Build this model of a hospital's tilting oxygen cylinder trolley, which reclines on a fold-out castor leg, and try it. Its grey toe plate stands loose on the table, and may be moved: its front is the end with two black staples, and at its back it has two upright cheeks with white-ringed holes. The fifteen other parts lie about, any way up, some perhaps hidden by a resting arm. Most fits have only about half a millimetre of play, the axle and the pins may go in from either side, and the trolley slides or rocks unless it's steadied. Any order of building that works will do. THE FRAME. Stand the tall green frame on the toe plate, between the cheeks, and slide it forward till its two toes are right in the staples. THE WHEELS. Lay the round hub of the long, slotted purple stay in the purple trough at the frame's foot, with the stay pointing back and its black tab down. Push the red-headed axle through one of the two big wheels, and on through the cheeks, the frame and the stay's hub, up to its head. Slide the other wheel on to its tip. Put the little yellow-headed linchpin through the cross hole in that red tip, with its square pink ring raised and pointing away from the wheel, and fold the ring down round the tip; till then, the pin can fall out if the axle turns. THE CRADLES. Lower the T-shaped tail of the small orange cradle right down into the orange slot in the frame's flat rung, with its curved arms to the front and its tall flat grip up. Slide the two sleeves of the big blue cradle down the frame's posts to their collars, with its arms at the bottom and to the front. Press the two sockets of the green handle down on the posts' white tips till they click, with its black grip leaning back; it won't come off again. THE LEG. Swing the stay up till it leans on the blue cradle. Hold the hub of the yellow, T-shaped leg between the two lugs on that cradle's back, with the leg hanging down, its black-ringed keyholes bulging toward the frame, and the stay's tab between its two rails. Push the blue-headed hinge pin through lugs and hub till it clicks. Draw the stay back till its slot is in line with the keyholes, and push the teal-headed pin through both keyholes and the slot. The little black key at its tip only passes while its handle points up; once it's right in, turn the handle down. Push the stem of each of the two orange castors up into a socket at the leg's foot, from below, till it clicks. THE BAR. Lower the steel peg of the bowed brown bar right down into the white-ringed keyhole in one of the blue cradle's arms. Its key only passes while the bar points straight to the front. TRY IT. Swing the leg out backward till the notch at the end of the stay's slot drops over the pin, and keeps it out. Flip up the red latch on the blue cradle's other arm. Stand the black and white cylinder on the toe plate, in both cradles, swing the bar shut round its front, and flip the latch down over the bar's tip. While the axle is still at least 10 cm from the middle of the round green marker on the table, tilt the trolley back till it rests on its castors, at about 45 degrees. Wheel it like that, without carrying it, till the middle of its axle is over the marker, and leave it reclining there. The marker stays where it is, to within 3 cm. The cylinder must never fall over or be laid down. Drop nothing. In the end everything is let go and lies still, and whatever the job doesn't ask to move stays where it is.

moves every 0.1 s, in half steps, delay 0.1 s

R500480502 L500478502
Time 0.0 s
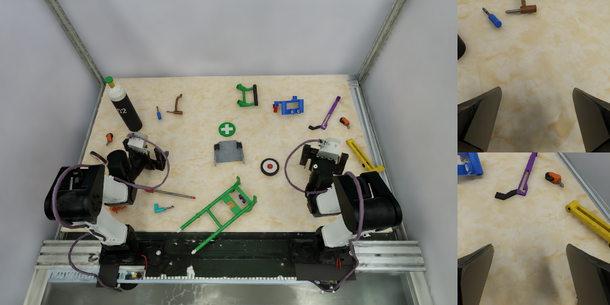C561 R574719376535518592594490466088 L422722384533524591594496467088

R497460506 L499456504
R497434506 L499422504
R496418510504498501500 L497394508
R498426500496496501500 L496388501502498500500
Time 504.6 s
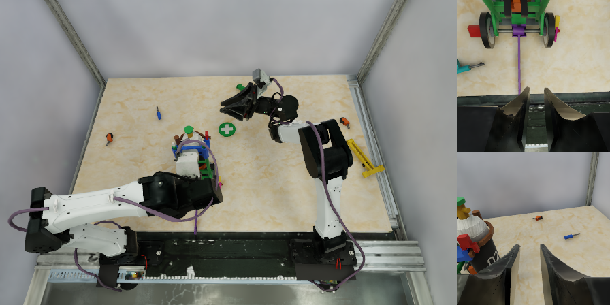C561 R484676395404474508505513599023 L468695327509577563599489499019

L489560458484500510500
L487576445482500513500
L486582439480498511500
L488582439480498509500
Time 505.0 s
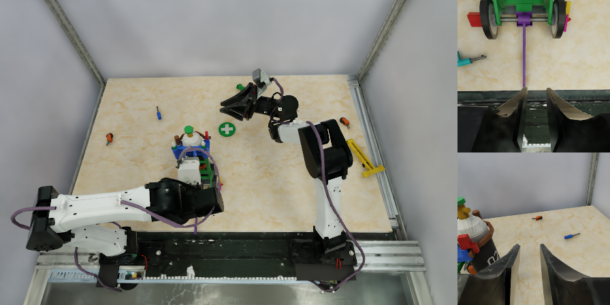C561 R484676395404474508505513599023 L466702323505579561600494499023

L490570448481496505500
L495562459483496503500
L501554468486496500500
L503550470486498498500
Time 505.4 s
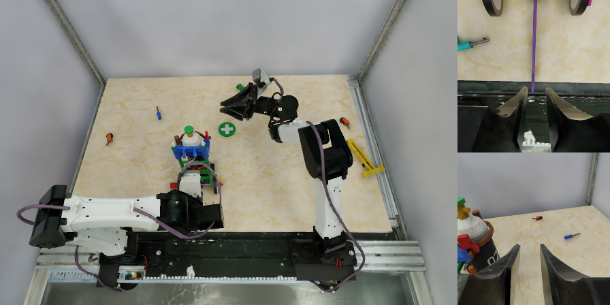C561 R484676395404474508505513599023 L463712317499583556600500501024

L505546472488498498500
L508532477488498496500
L508528479490500496500
L505526481490500496500
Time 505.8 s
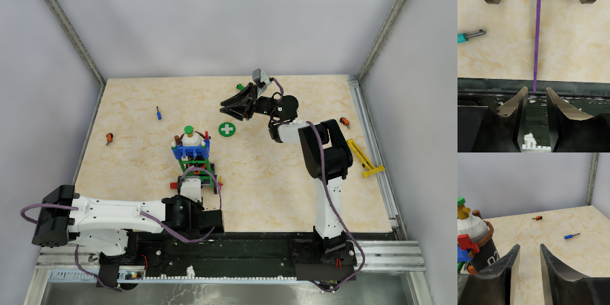C561 R484676395404474508505513599023 L462717315498584555600501502023

L501528480490500498500
L503528480490500498500
L503528482490500498500
L503528482490500498500
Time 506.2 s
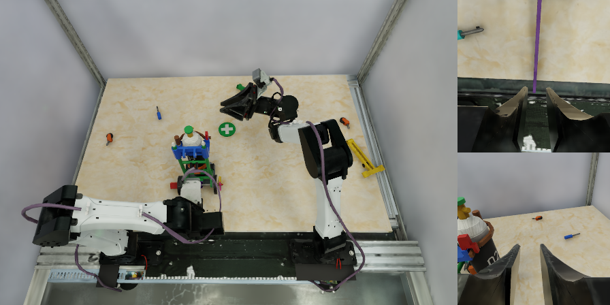C561 R484676395404474508505513599023 L462720314498584554600501503023

L503522482490502498500
L505516485492502499500
L505512485492502499500
L503512484492502499500
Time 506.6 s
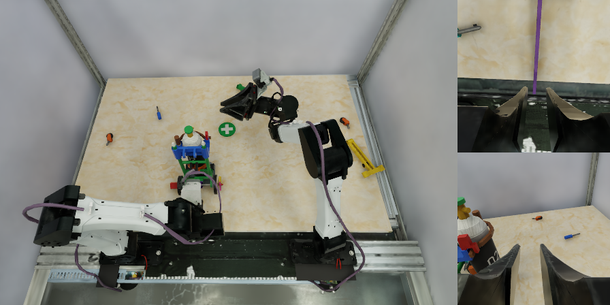C561 R484676395404474508505513599023 L462721314498584553600501503024

L503512484492502501500
L502512486492500501500
L502510488494500501500
L501506492
